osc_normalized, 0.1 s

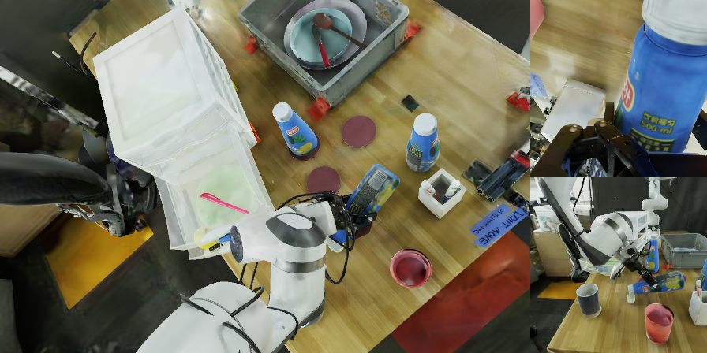R 659 -100 72, 37 -55 -74, 60 76 -26, 66. Camera 467 -203 979, 26 35 -90, 11 -94 -33

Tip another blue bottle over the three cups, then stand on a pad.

[0.004, 0.003, -0.004, 0.004, 0.032, 0.009, 0.37]
